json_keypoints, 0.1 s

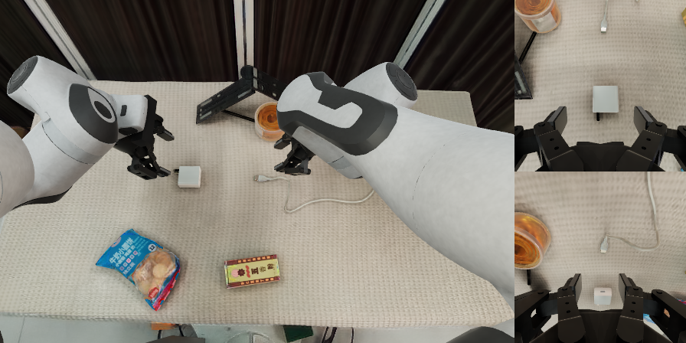R 502 -43 132, -2 48 -88, -100 -6 -1, 44. L 489 210 128, 3 -45 -89, -100 -5 -1, 76. Camera 177 -4 869, 36 2 -93, 6 -100 1
{"right": {"points": [504.5, -100.7, 237.4, 534.3, -40.8, 132.8, 470.2, -44.9, 131.8]}, "left": {"points": [485.3, 263.8, 235.0, 440.9, 207.8, 127.2, 537.1, 212.9, 128.0]}}

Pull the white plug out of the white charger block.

{"right": {"points": [498.4, -106.3, 241.5, 527.9, -47.8, 135.9, 463.5, -51.3, 135.6]}, "left": {"points": [478.8, 264.1, 240.9, 432.6, 208.4, 133.7, 528.9, 213.6, 132.9]}}
